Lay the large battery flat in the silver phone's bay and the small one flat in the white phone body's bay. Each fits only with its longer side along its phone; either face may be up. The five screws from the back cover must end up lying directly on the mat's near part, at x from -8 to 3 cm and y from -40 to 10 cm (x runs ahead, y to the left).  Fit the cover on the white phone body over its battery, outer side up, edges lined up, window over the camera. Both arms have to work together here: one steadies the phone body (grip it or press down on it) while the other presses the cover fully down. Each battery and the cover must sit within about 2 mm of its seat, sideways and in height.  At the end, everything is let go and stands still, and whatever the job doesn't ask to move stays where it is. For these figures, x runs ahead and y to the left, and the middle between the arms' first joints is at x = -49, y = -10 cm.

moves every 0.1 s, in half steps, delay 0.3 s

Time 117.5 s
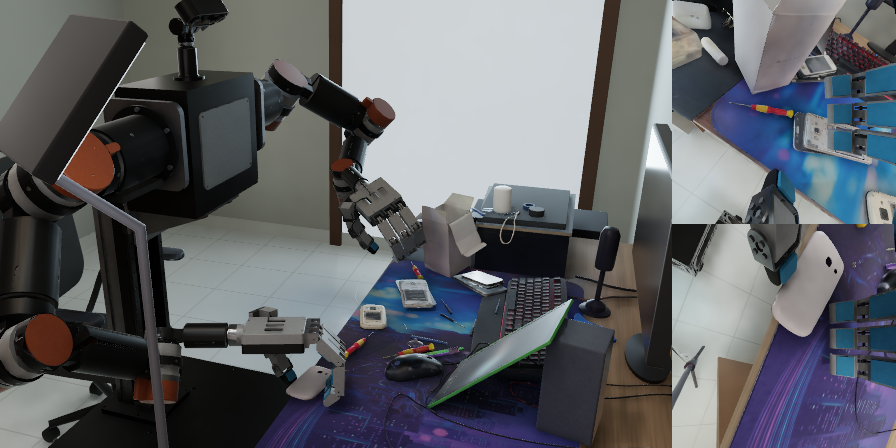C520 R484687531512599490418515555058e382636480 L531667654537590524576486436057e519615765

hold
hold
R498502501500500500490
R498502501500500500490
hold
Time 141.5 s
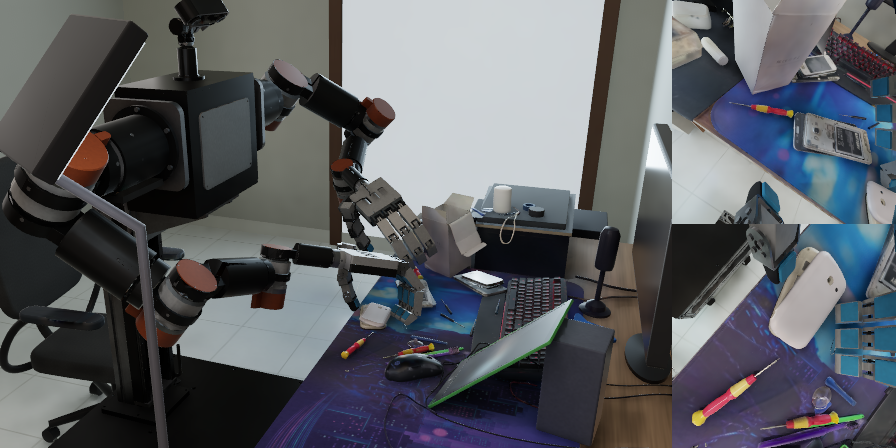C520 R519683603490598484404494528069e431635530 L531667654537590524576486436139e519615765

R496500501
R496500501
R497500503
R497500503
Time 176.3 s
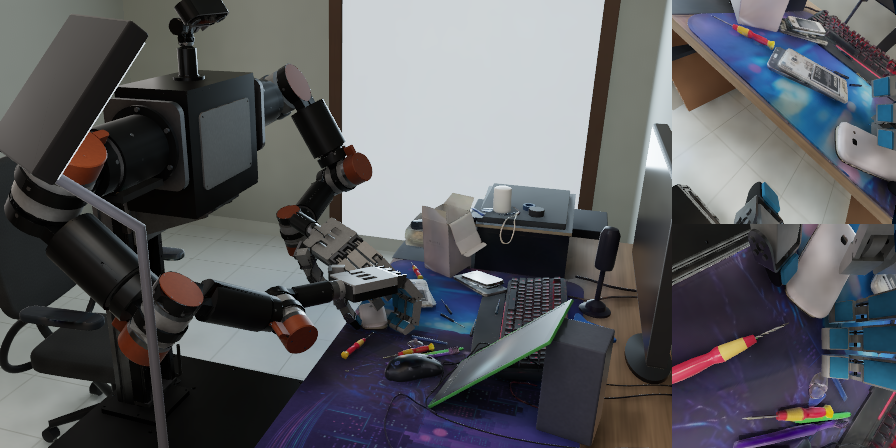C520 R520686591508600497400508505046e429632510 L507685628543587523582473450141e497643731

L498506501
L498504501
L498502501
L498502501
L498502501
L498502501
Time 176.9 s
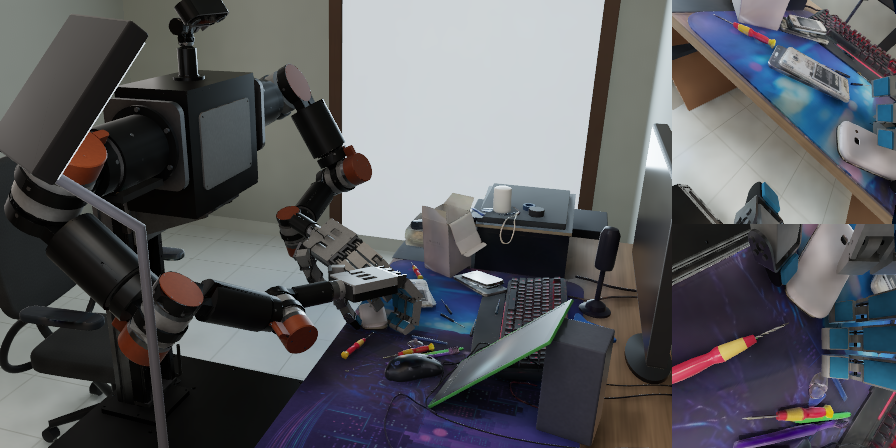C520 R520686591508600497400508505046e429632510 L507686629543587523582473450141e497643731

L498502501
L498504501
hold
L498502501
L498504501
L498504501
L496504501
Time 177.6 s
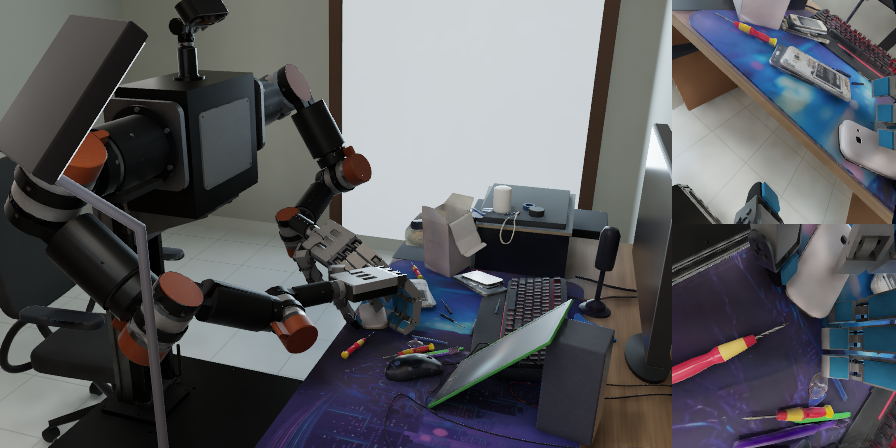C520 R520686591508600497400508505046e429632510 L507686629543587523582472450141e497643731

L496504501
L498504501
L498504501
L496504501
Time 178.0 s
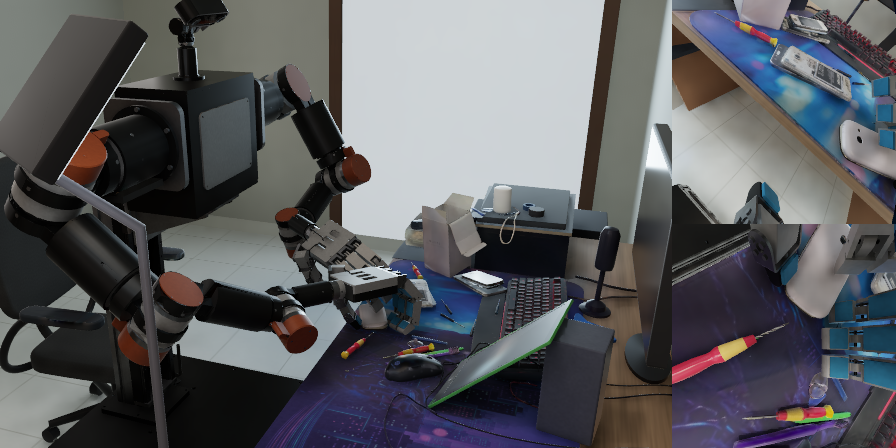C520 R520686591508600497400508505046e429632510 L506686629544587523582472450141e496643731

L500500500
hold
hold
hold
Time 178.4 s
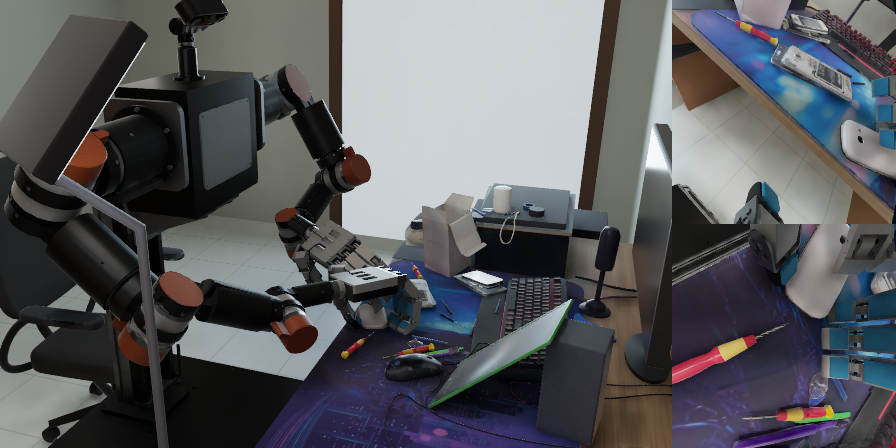C520 R520686591508600497400508505046e429632510 L506686629544587523582472450141e496644732

hold
L498502501
L499504503
L499504503
L499504503
L499504503
L499504503
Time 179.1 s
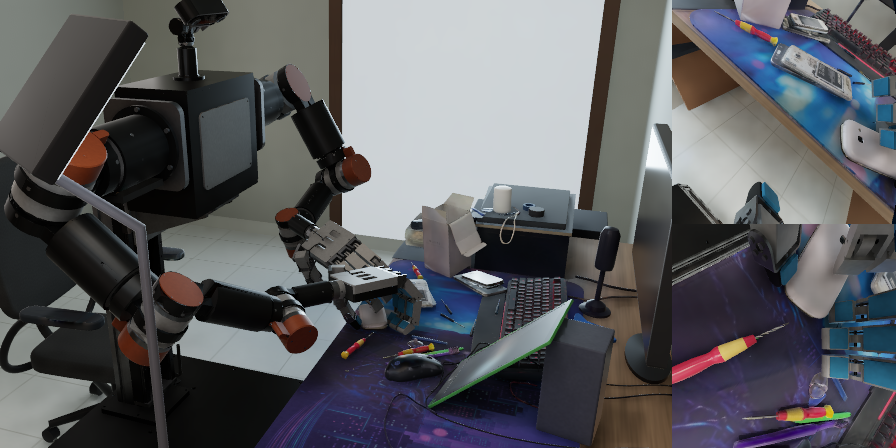C520 R520686591508600497400508505046e429632510 L506687629543587523582472450142e496643732

L498504501
L498506501
L499506503
L500500500
hold
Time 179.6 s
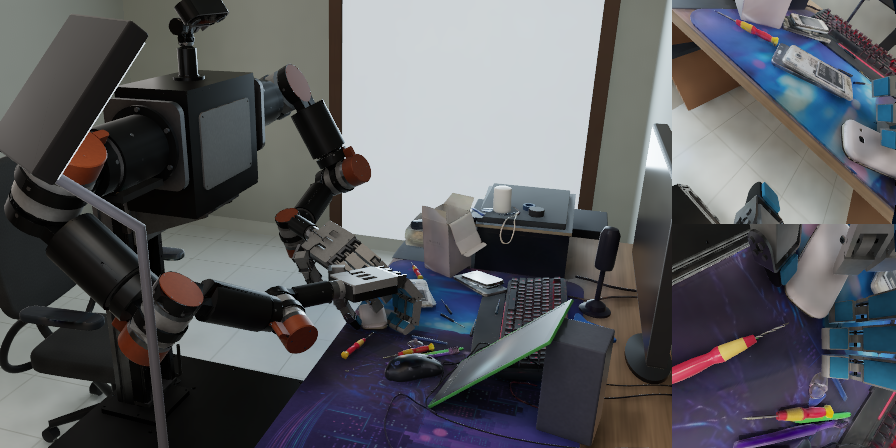C520 R520686591508600497400508505046e429632510 L506687629544587523582472450142e496644732

L499500503
hold
hold
hold
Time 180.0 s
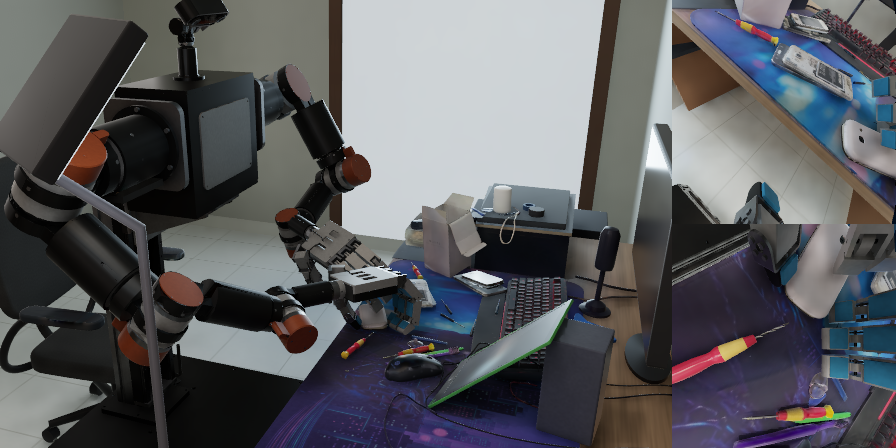C520 R520686591508600497400508505046e429632510 L506687629543587523582472450142e496643732

hold
L499496498
L501490496
L499492498
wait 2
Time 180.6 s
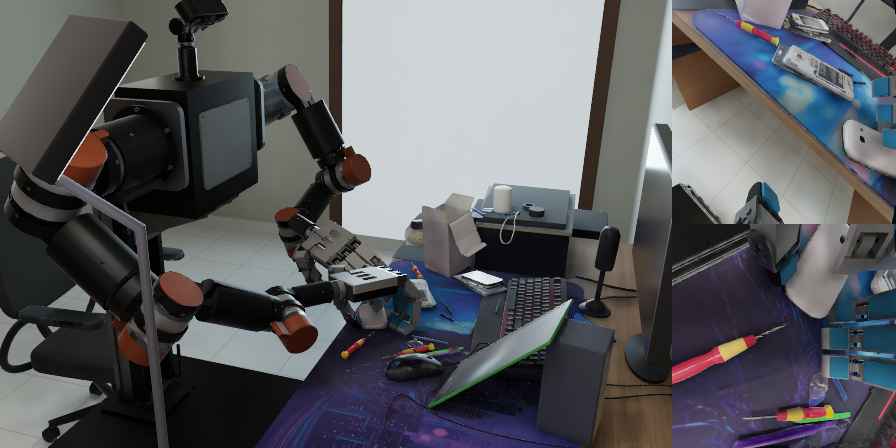C520 R520686591508600497400508505046e429632510 L506686629543587524582473450142e497643732

hold
L500504500
L500506500
L500504500
L500504500
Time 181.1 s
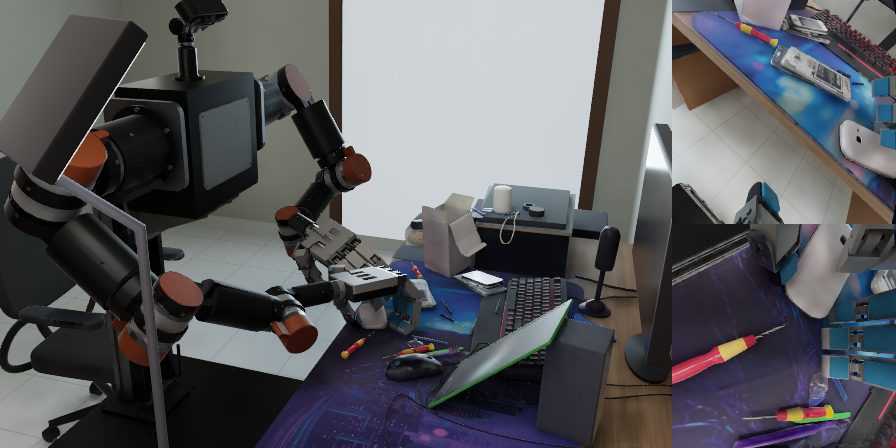C520 R520686591508600497400508505046e429632510 L506686629543587523582473450142e497643732

L502504499
hold
L503502501
L503504503
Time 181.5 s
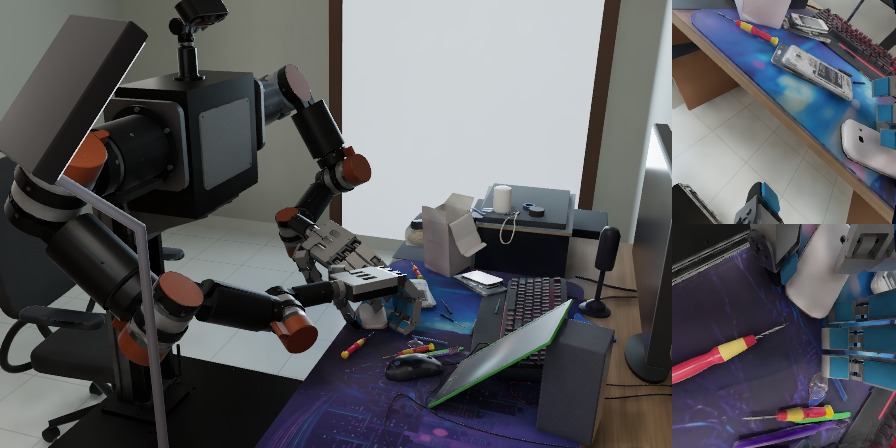C520 R520686591508600497400508505046e429632510 L506687629543587523582472450142e497643732

L503504503
L503504503
L500500500
hold
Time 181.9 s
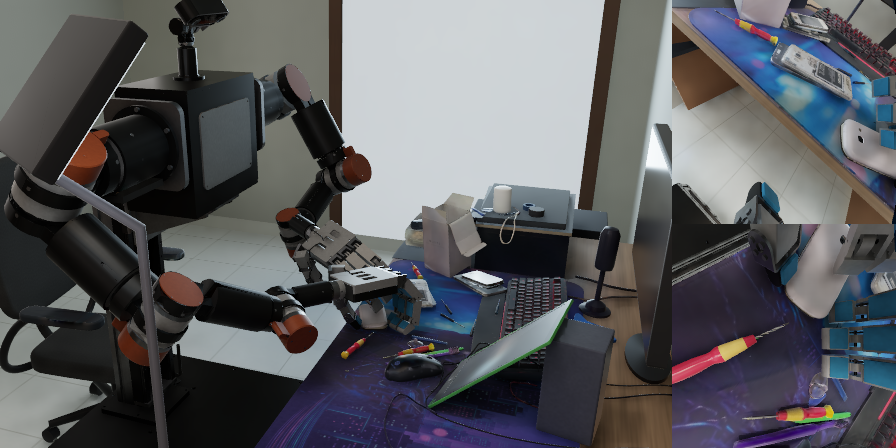C520 R520686591508600497400508505046e429632510 L506687629543587523582472450142e497643732

hold
hold
hold
hold
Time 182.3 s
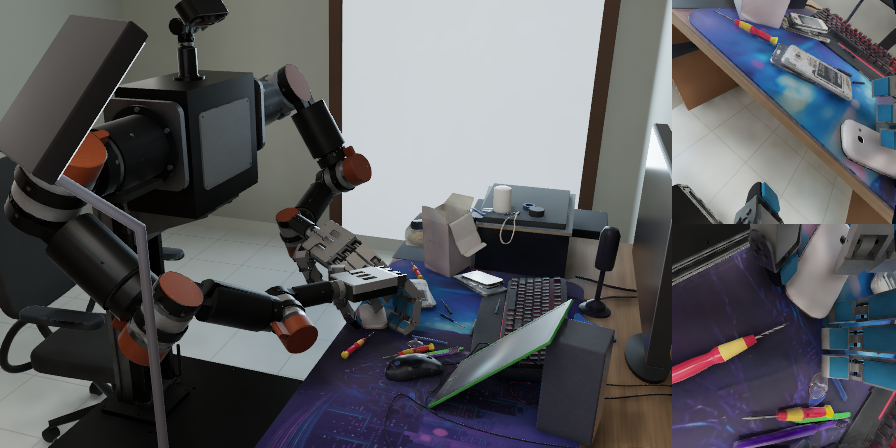C520 R520686591508600497400508505046e429632510 L507687629543587523582472450142e497643732

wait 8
L503498501
L505494502
L507494502
L506496500
L504498501
L504500501
L504500501
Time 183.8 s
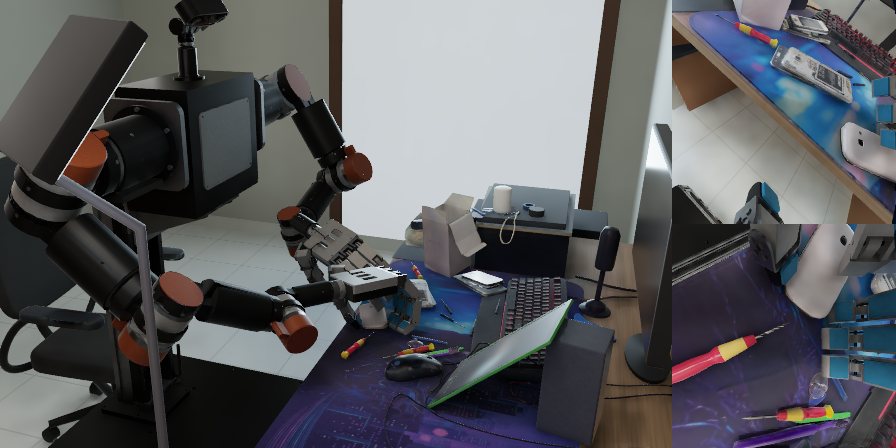C520 R520686591508600497400508505046e429632510 L508686629543587523582473450142e498643732

L505498502
L505498502
hold
L502500499
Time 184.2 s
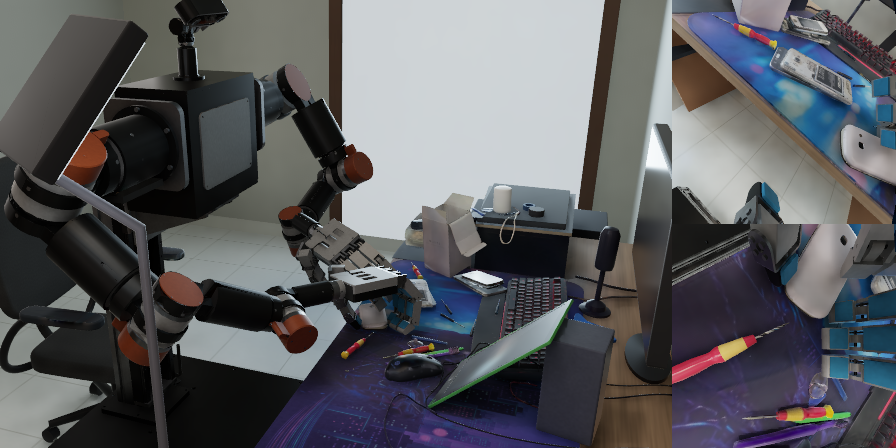C520 R520686591508600497400508505046e429632510 L509686630543587523582473450142e498642733

L504500499
L504502501
L504502501
L504500501
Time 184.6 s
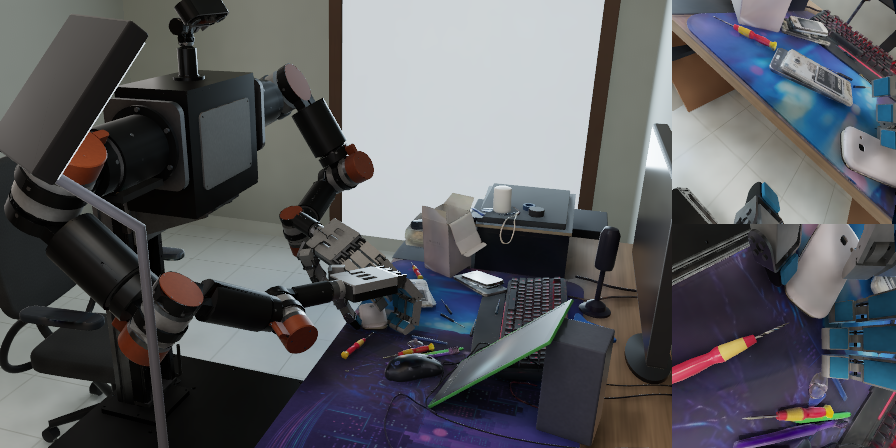C520 R520686591508600497400508505046e429632510 L509686630543587523582473450142e499642733

hold
hold
hold
hold
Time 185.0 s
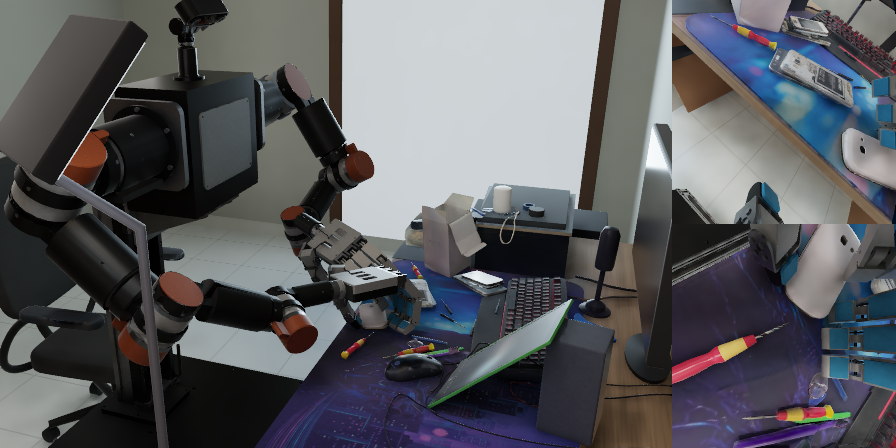C520 R520686591508600497400508505046e429632510 L510686630543587523582473450142e499642733

L500502500
L500504500
hold
L500504500
L500504500
hold
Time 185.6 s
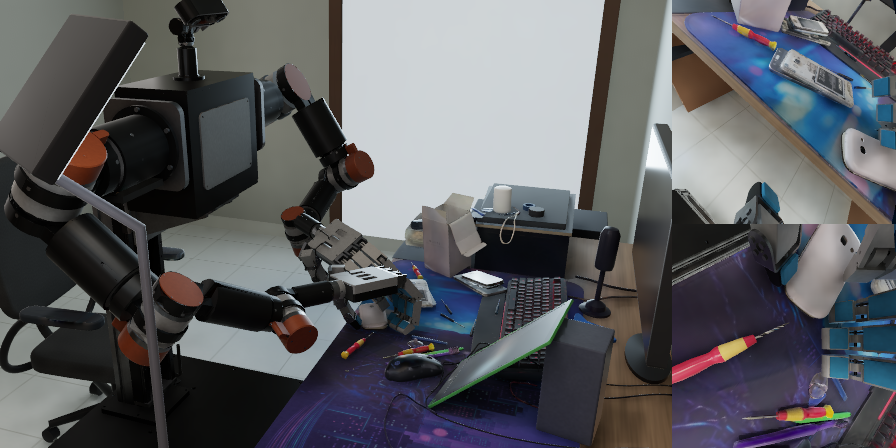C520 R520686591508600497400508505046e429632510 L510686630543587523582473450142e499642733

L500500500
hold
hold
hold
R500500500500500500517
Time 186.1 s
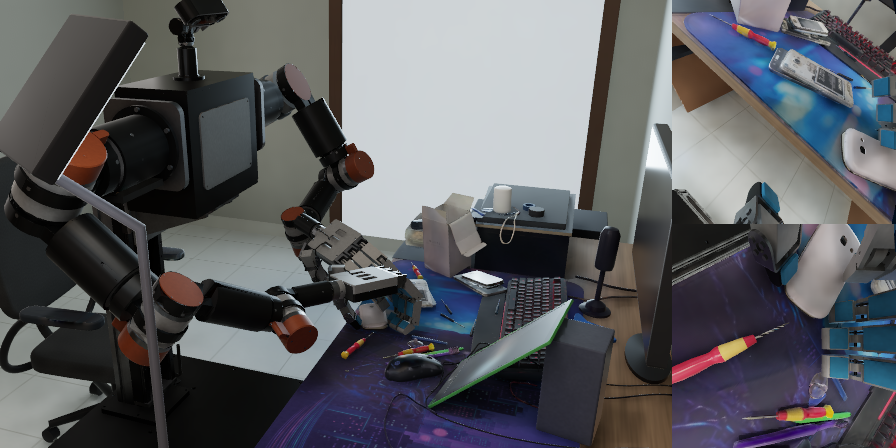C520 R520686591508600497400508505046e429632510 L510686630543587523582472450142e499642733

R500500500500500500517
R500502500500500500506
hold
hold
hold
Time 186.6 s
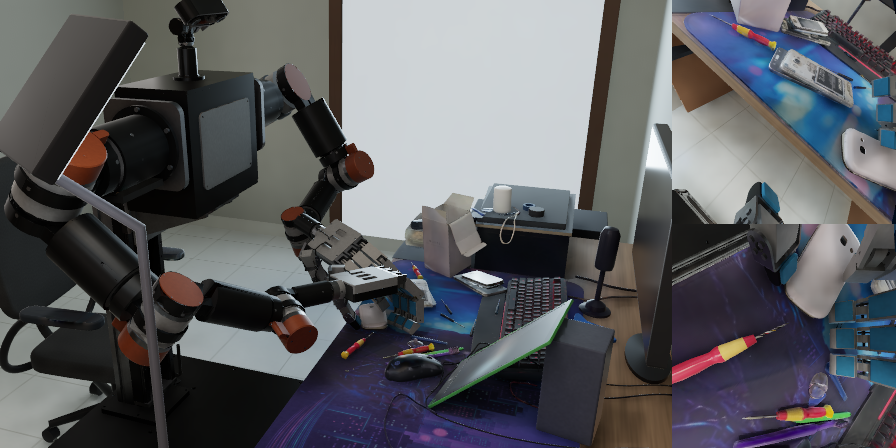C520 R520686591508600497400508505057e429632510 L510686630543587523582472450142e499642733

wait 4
R500500500
R500498500 L500502500
L501504502
L501504502
hold
L498502501
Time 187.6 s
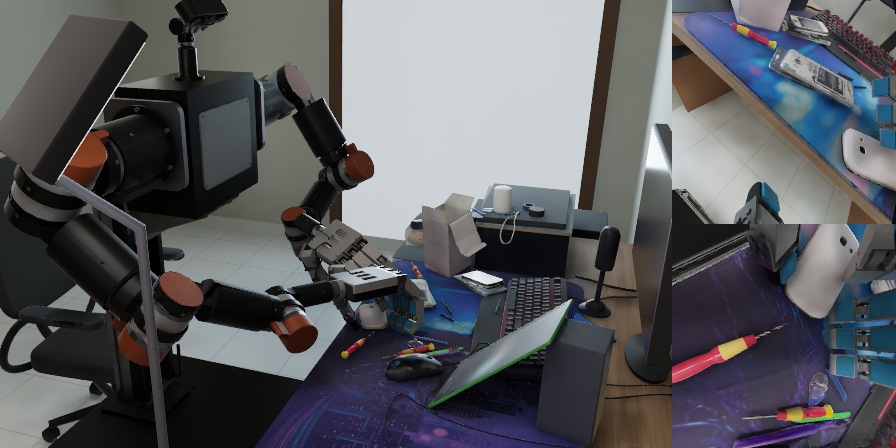C520 R520686591508600497400508505058e429632510 L510687630543587523582473450142e499642733

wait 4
L496498499
L492496501
L491496499
L491498499
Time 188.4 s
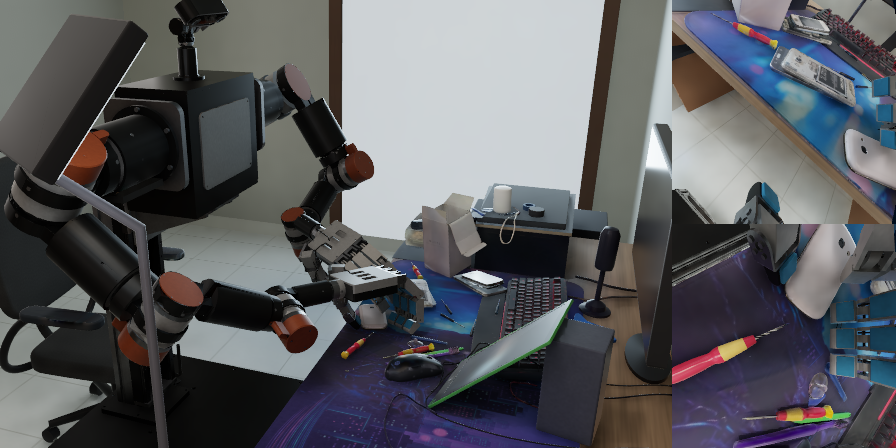C520 R520686591508600497400508505058e429632510 L510687630543587524582473450142e499642733

L492500501
L494500500
L494500500
L494500500
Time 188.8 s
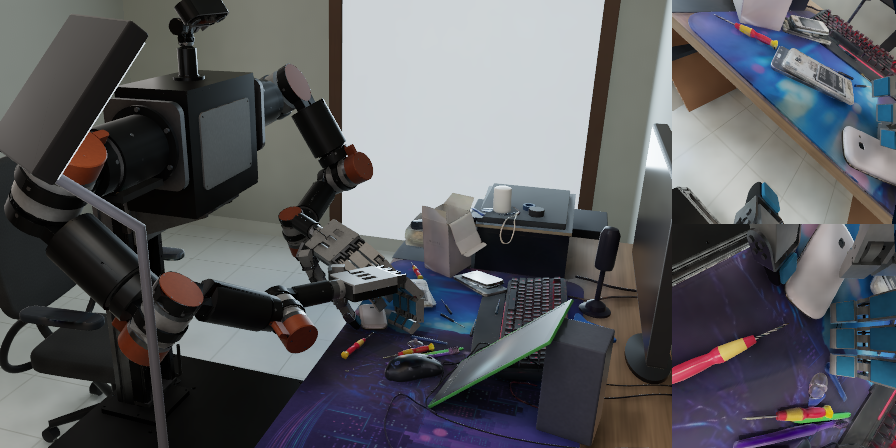C520 R520686591508600497400508505058e429632510 L508686630543587523582473450142e498643733

L496500499
L496500499
L496500499
L496500499
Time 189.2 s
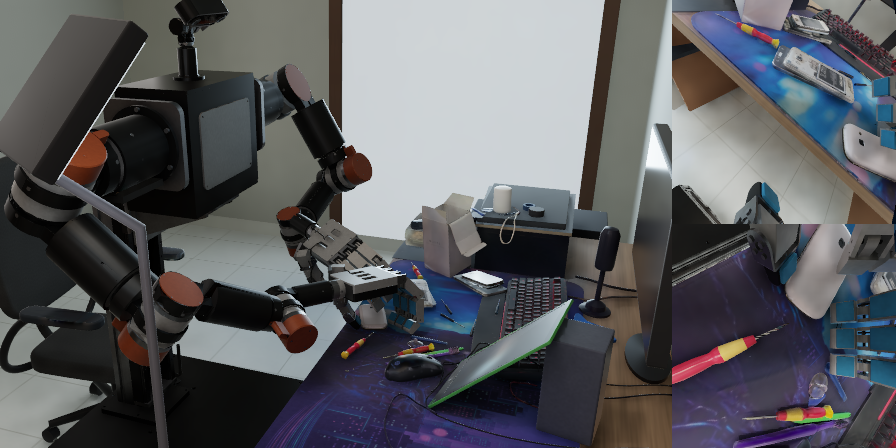C520 R520686591508600497400508505058e429632510 L507686630543587523582473450142e497643733

L496500499
L496500499
L496500499
L494500500
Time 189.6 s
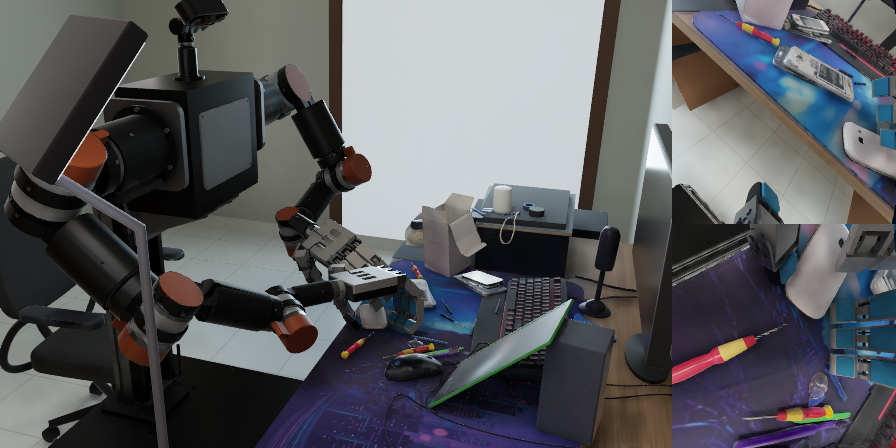C520 R520686591508600497400508505058e429632510 L506686630543587523582473450142e497643732

L494500500
L496500499
hold
hold
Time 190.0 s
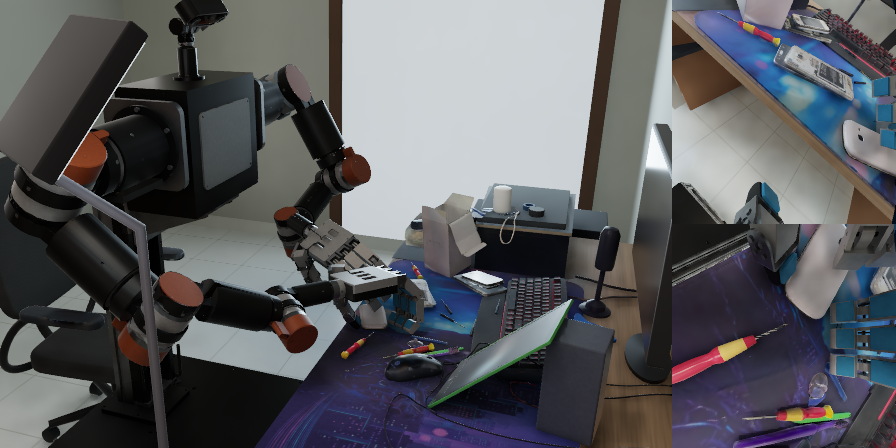C520 R520686591508600497400508505058e429632510 L505686630543587523582473450142e496644732

hold
hold
R500502500500500500484
R500502500500500500485
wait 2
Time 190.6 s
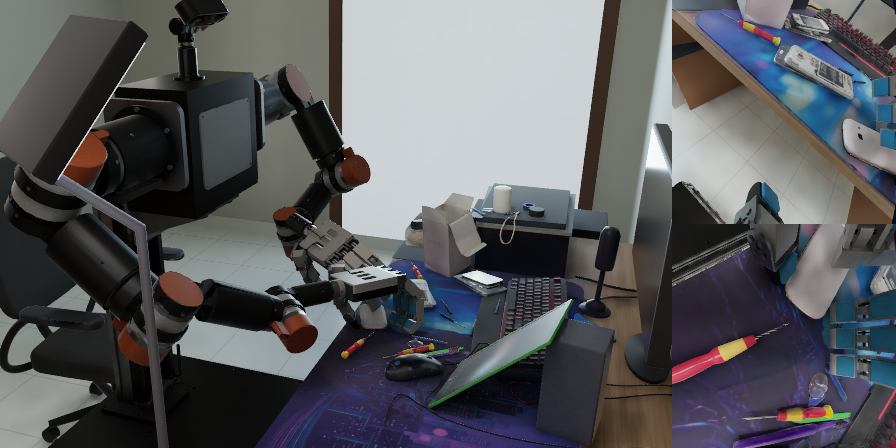C520 R520686591508600497400508505048e429632510 L505686630543587523582473450142e496644732

hold
hold
hold
L500502500
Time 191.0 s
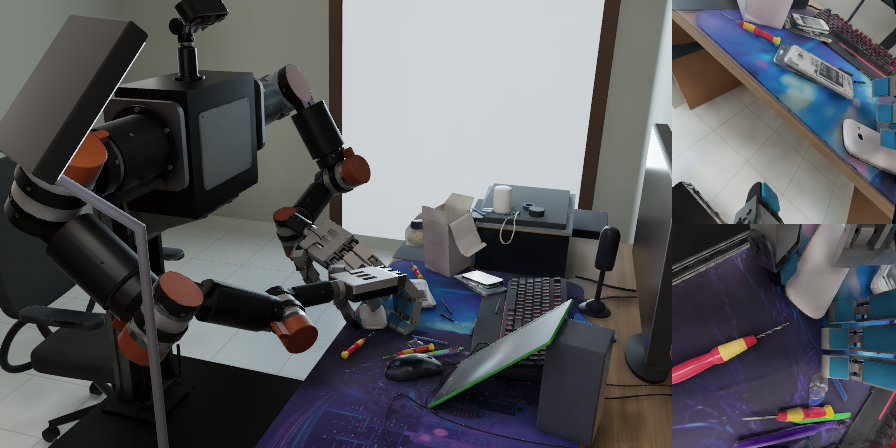C520 R520686591508600497400508505046e429632510 L505686630543587523582473450142e496644732

L500504500
hold
L500504500
hold
L498502501
L498502501
L498504501
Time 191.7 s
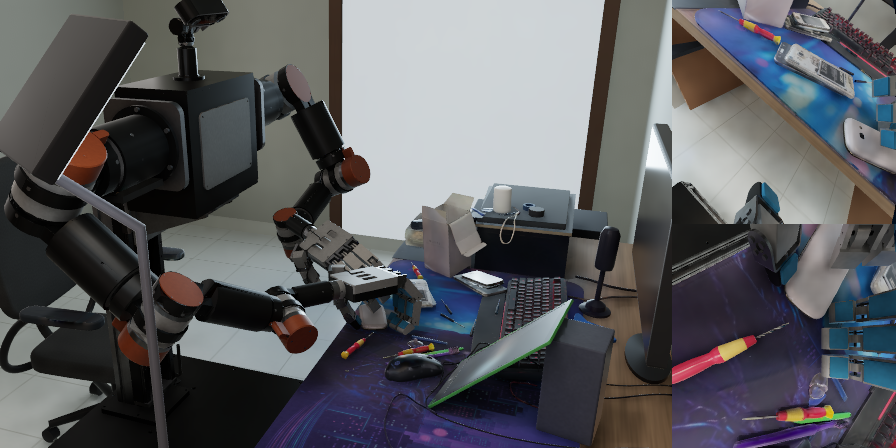C520 R520686591508600497400508505046e429632510 L505687630543587523582473450142e496644732

L499504503
L499504503
L498504501
L498504501
L498504501
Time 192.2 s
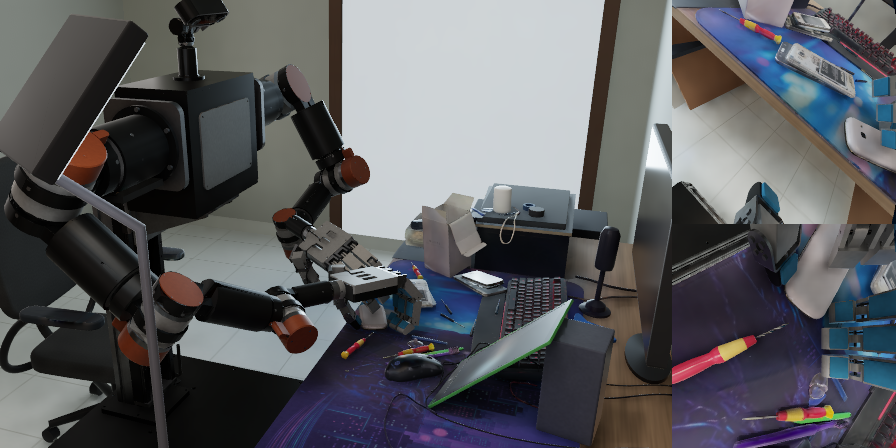C520 R520686591508600497400508505046e429632510 L504687630543587523582472450142e495644732

L498504501
hold
L500500500
hold
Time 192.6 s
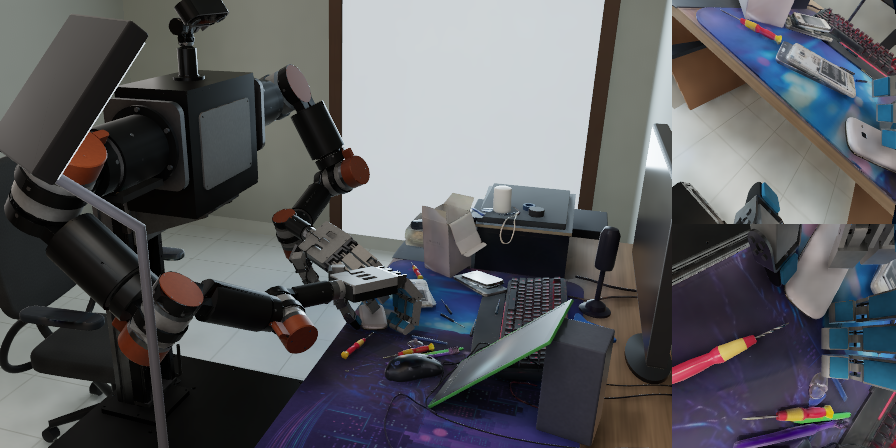C520 R520686591508600497400508505046e429632510 L504688630544587523582472450142e495644732

hold
hold
R498500501500500500512 L499498503
R498500501500500500512 L499494504
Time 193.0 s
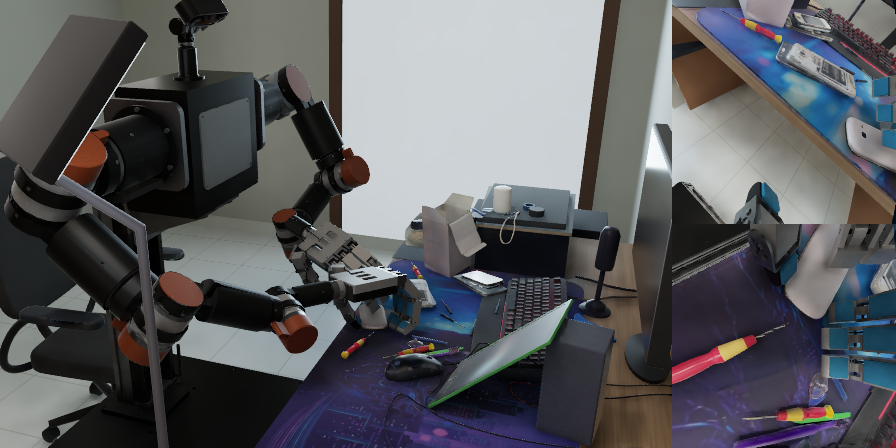C520 R520686591508600497400508505046e429632510 L504688630544587523582472450142e496644733

R500500500501500502513 L501488508
R500498500501500502511 L500484513
R500496500500500500505 L497482514
R500494500 L495478515
R500494500 L495484510
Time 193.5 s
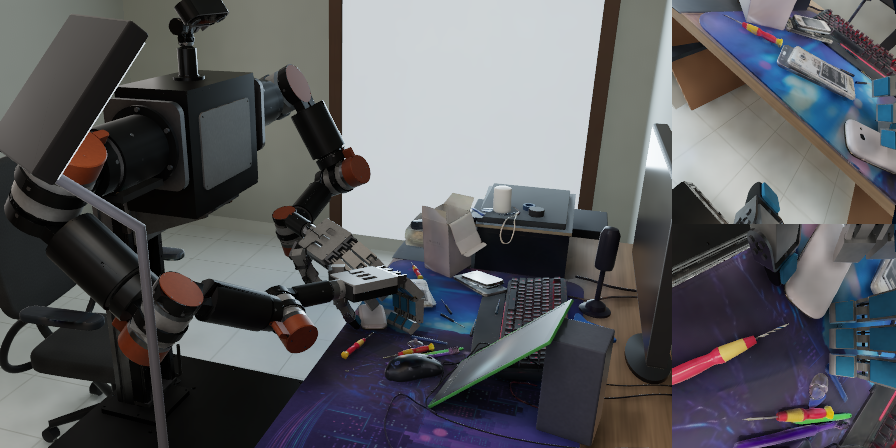C520 R520686591507600497400508505060e429632510 L504685632543587523582473450142e496644734

R500492500 L494488513
R500488500 L492486518
R500486500 L490486520
R500488500 L493490515
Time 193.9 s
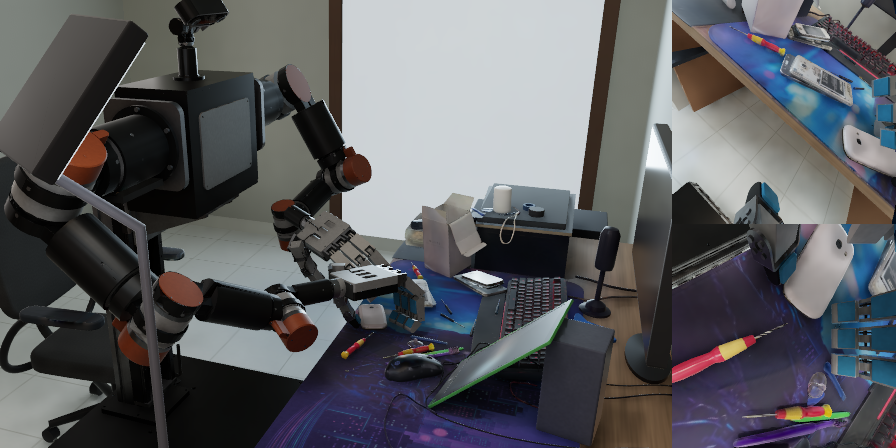C520 R520685591508600497400508505061e428632510 L503681635543587523582472450142e497644736

R496486495500500500515 L493492515
R494480489500500500515 L492492518
R493480488502500499507e483512487 L493494515
R494482489e481512490 L494496513
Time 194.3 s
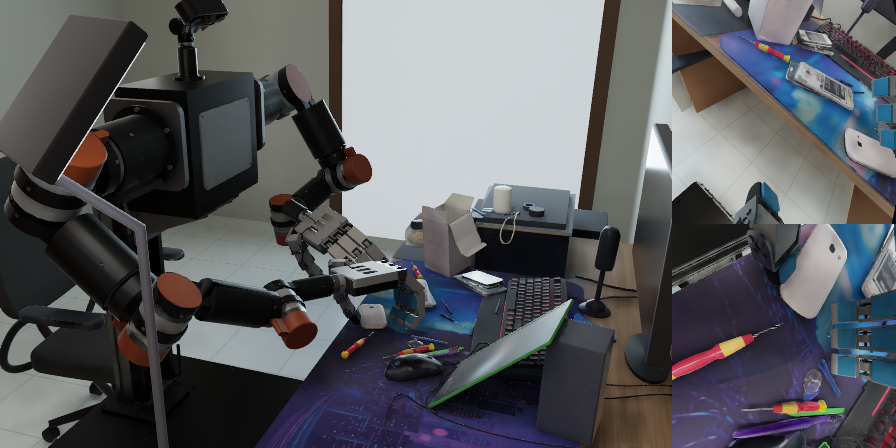C520 R520682591508600497400508504070e427633508 L501678639543587523582473450142e497644738

R495486491 L494496513
R495488493 L495496510
R495490491500500500515 L496498508
R493492492500500500515 L498500505
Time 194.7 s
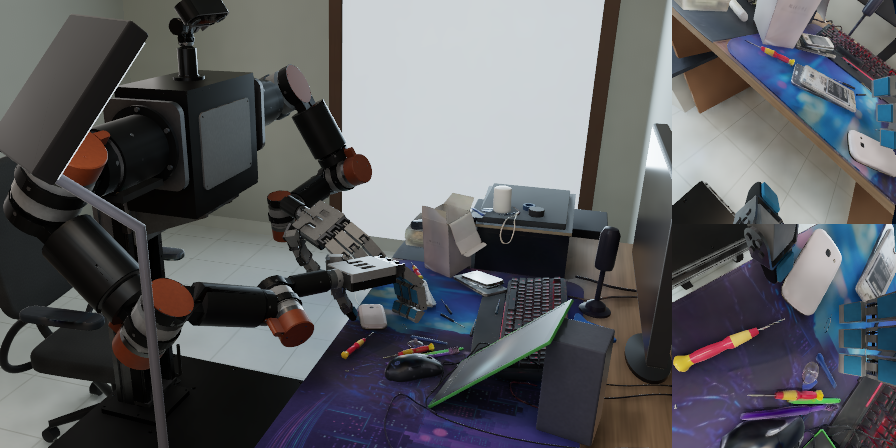C520 R519678588508600497400508504076e425634506 L500677642543587523582473450142e497644740

R493494492500500500507 L499500503
R495494491 L499500503
R497494492 L498500505
R495496493 L498498505
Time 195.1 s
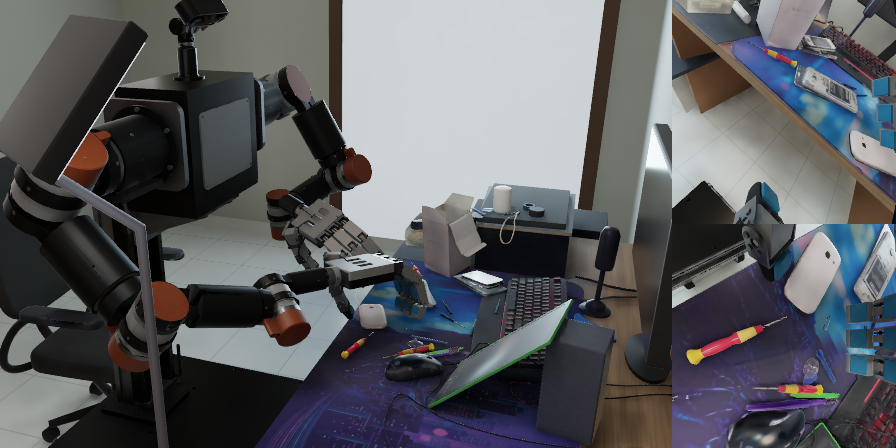C520 R518677587508600497400508504090e423634504 L499677643543587523582473450142e497644741

R495496493
R496496495
R496496495 L499500503
R498496494
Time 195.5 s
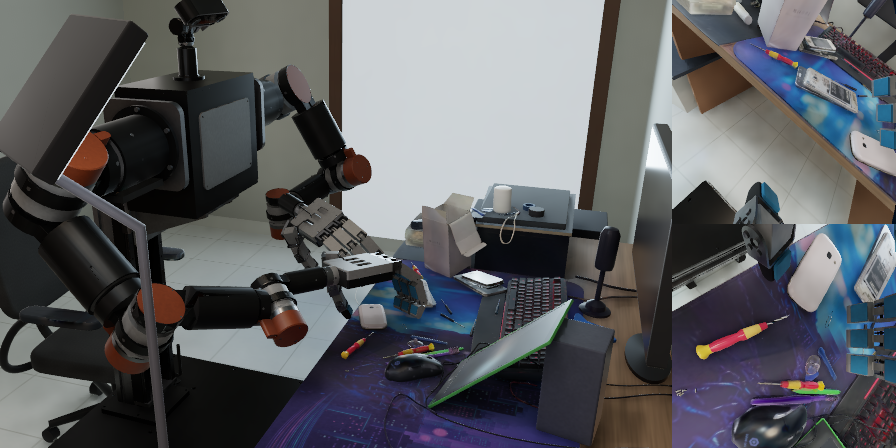C520 R517676585508600497400508504090e422634502 L499676644543587523582473450142e497644742

R499496496 L499500503e509494495
R497496497 Le509494495
R497498497
R499498496 L499500503
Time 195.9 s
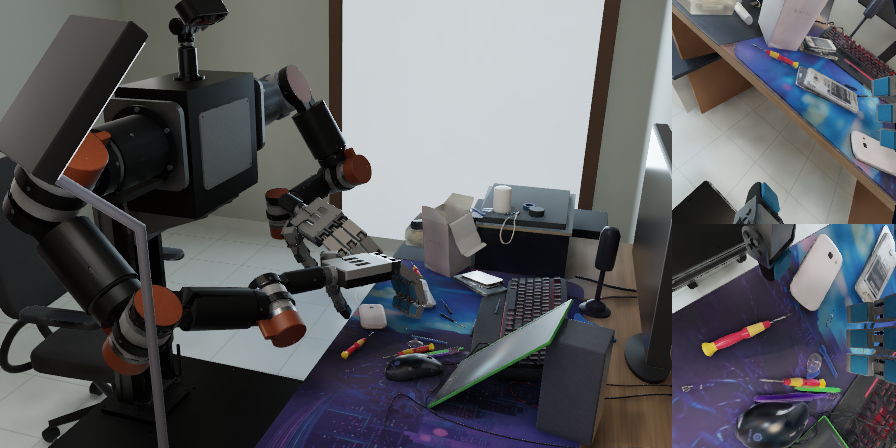C520 R516675584508600497400508504090e421635501 L498677644543587524582473450142e498644742

R499496496
R499496496
R497498497 L499498503
R497498497
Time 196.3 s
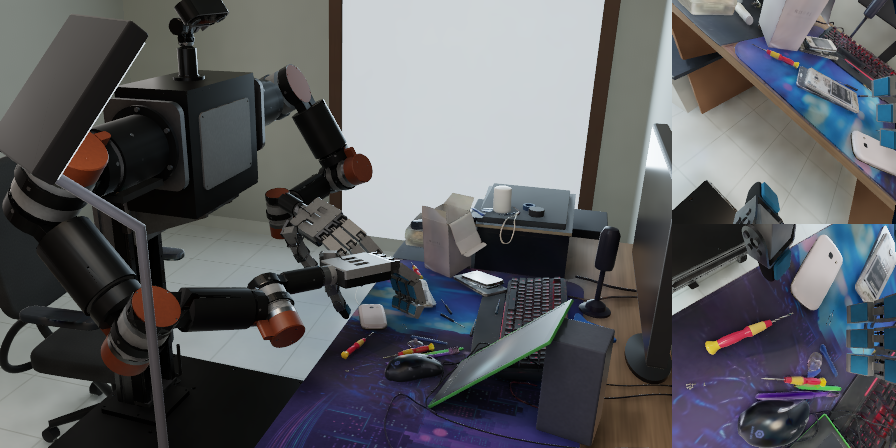C520 R516674584508600497400508504090e421635501 L498676644543587523582473450142e498643741

R499496496
R499496496 L499500503
R497498497
hold
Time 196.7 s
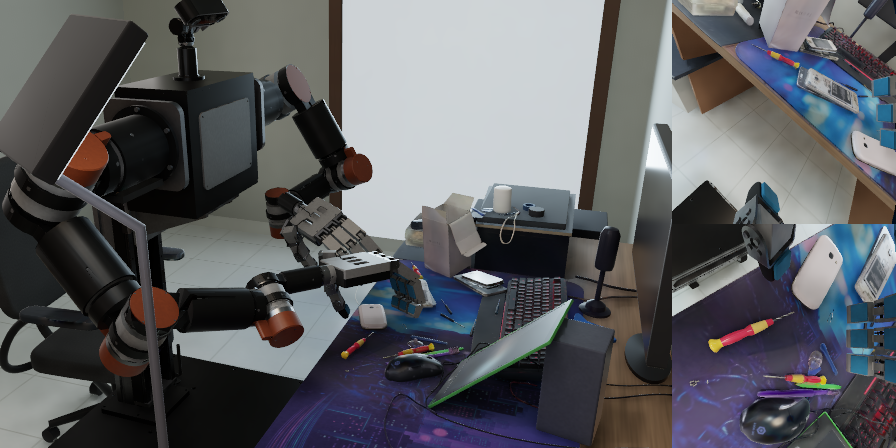C520 R515674583508600497400508504090e420635500 L498676645543587523582473450142e498643741

Le507494495
Le507494495
hold
hold
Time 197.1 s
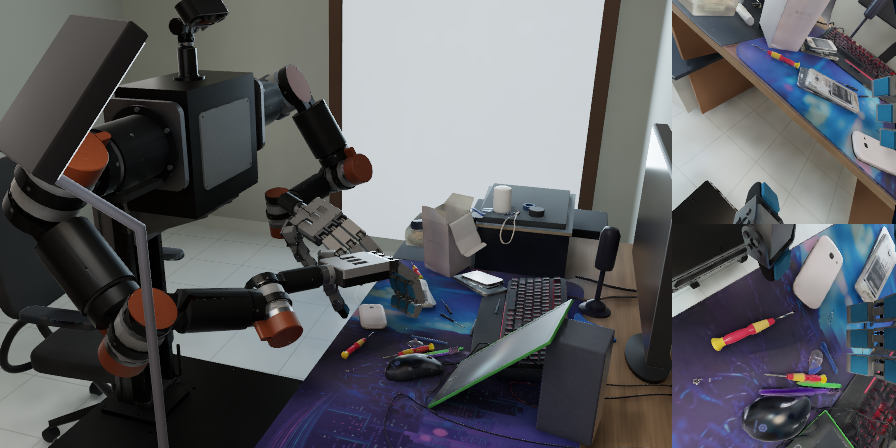C520 R515674582508600497400508504090e420635500 L498676645543587523582473450142e499643741

hold
hold
hold
hold
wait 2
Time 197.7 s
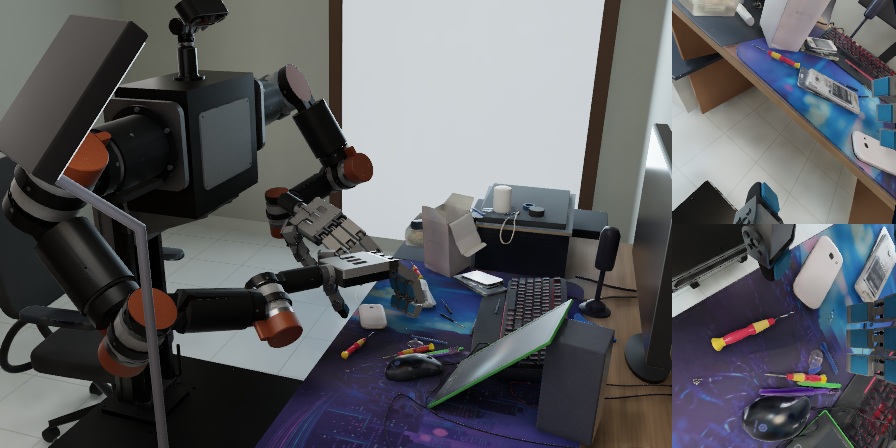C520 R515674582508600497400508504090e420635500 L498676645543587523582473450142e499643741

hold
hold
hold
hold
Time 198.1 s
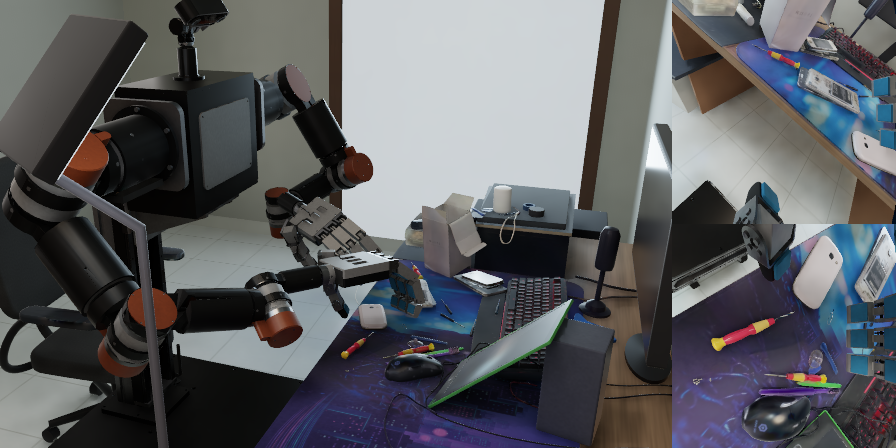C520 R515674582508600497400508504090e420635500 L498676645543587523582473450142e499643741

hold
hold
hold
hold
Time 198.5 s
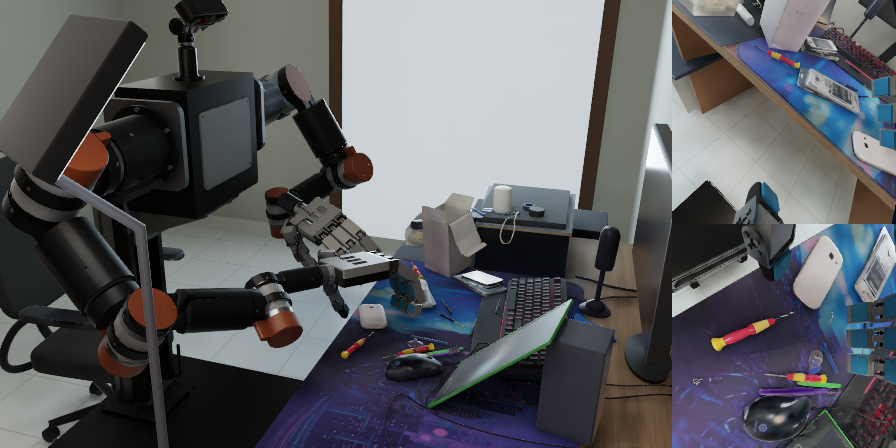C520 R515674582508600497400508504090e420635500 L498676645543587523582473450142e499643741

done
